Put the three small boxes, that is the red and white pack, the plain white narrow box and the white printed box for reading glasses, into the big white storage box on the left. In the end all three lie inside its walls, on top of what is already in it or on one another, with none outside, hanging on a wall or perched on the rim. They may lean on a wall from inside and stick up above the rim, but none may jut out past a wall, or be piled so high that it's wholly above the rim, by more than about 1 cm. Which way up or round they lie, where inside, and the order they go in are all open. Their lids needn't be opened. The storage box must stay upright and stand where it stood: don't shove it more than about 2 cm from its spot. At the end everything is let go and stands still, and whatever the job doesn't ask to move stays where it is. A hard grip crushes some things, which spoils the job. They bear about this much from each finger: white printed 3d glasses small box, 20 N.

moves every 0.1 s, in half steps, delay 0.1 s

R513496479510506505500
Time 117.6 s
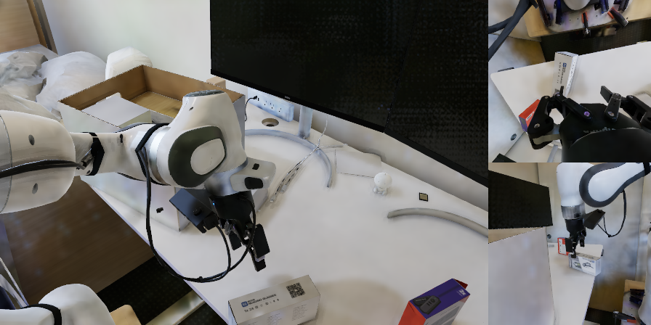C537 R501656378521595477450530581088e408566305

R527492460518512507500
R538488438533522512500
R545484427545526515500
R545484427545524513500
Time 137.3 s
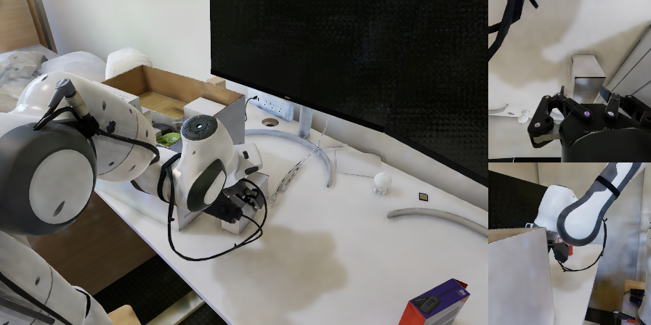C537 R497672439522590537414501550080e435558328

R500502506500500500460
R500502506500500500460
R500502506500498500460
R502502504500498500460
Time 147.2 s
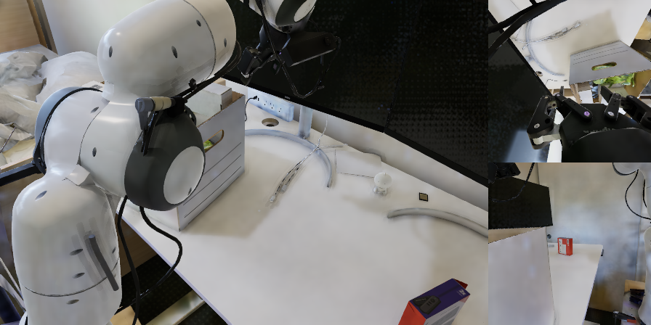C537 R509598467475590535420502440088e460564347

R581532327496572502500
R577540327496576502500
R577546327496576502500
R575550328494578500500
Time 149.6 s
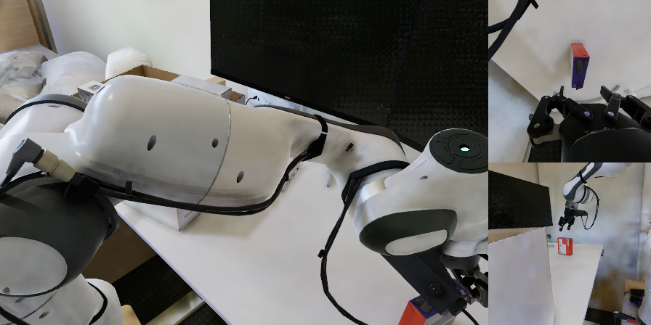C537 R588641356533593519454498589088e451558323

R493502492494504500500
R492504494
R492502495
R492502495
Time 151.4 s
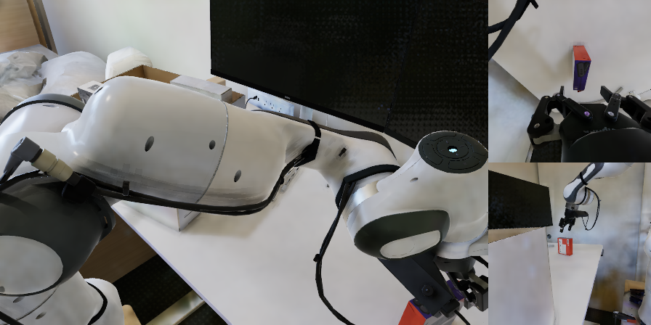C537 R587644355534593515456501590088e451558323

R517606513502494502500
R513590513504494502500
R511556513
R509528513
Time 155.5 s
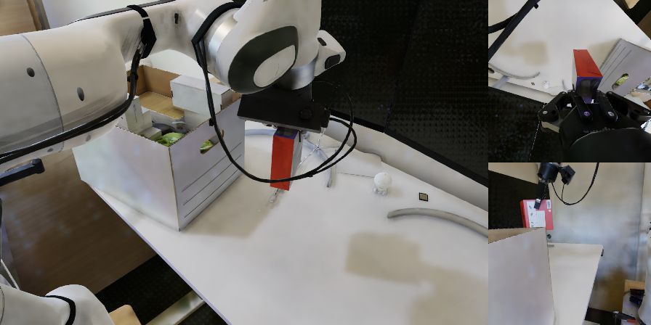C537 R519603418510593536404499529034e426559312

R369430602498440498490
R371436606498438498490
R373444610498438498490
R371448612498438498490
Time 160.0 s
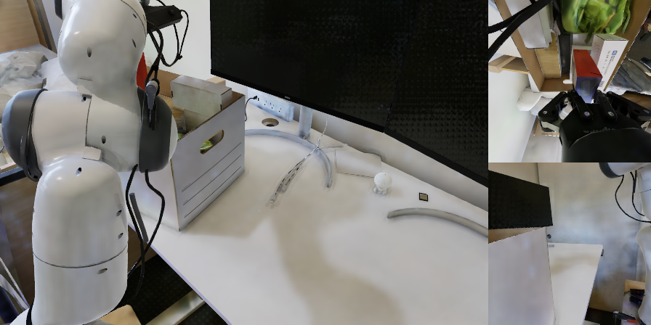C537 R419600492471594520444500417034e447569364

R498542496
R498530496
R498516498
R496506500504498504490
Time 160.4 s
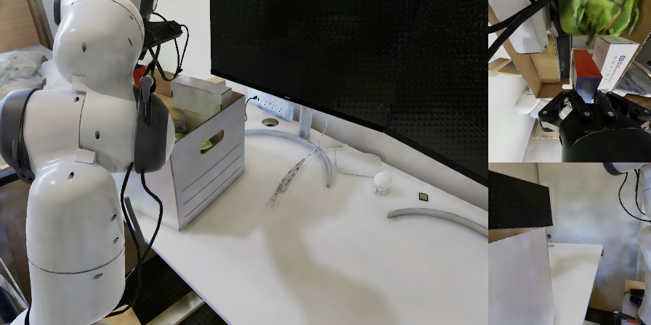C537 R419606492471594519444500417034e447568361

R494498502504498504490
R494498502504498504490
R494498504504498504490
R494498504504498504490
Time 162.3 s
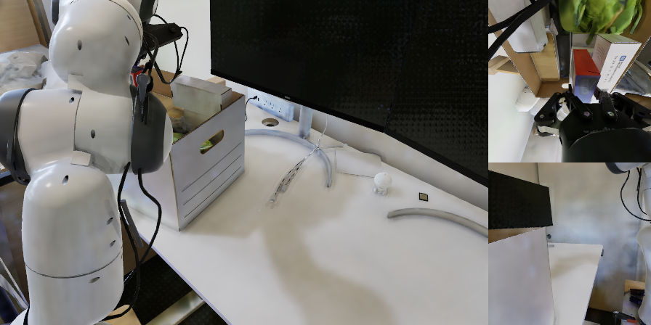C537 R418606492469593521444500417053e447567359

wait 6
R500478500
R500454500
R505420492500500500535
R507396480498500500535
R519398453496500500532
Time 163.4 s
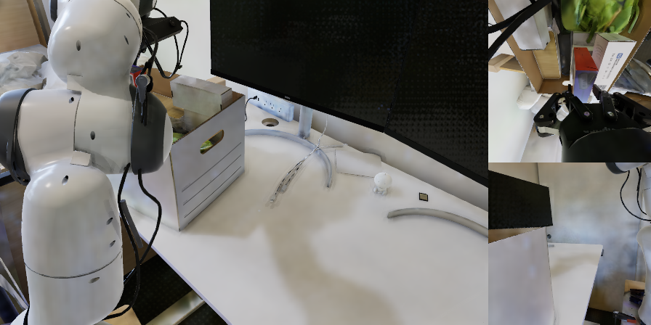C537 R419598491469592523445502416065e446566359

R530412432494502500523
R537440424494502500514
R541460422494502500505
R530484442494500500500
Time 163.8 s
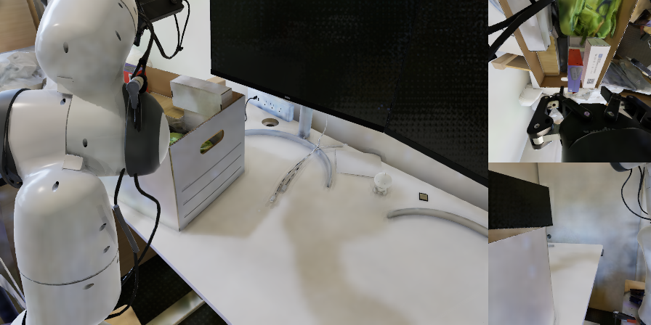C537 R423585483469592523445502417088e446565355

R519500459494500500500
R508510474494500500500
R503512482494500500500
R503510488
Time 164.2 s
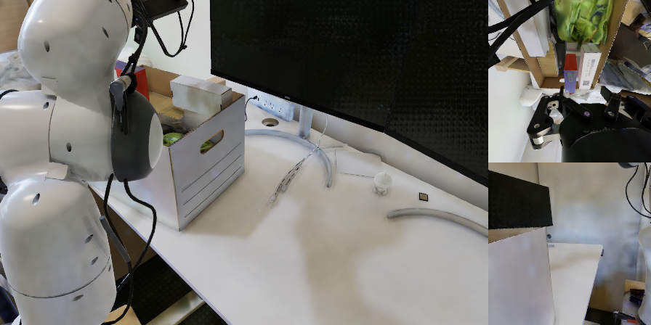C537 R425585479469592523444502417088e445563351

R505506490
R505502490
R503500492
R500498494
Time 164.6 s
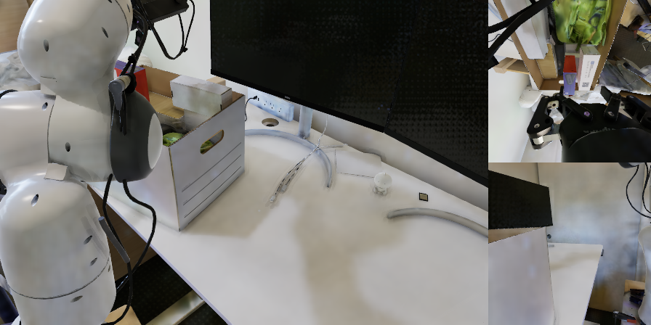C537 R426586478469593522444501417088e445563350

R498498496
hold
hold
hold
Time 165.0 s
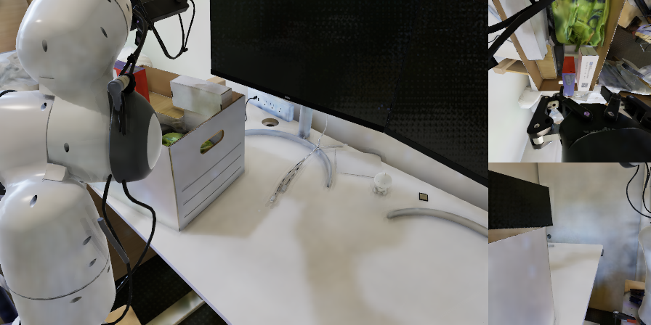C537 R426586478469593521444500417088e445562350

hold
hold
hold
hold
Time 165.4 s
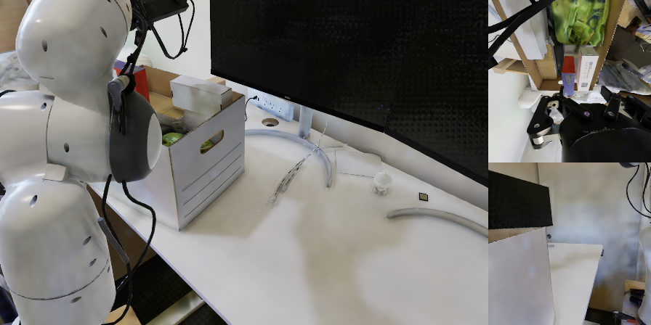C537 R425586478469593521444500417088e445562350

hold
hold
hold
hold
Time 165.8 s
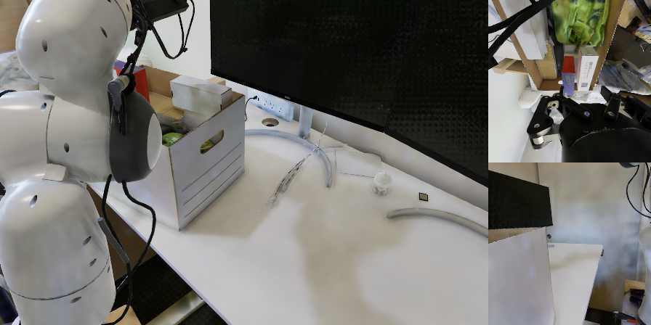C537 R425586478469593521444500417088e445562350

hold
hold
hold
hold
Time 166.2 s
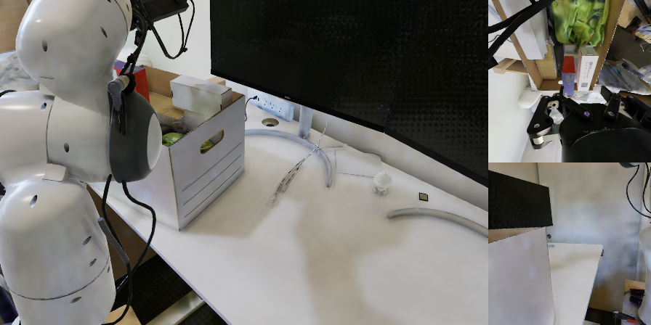C537 R425586478469593521444500417088e445562350

done
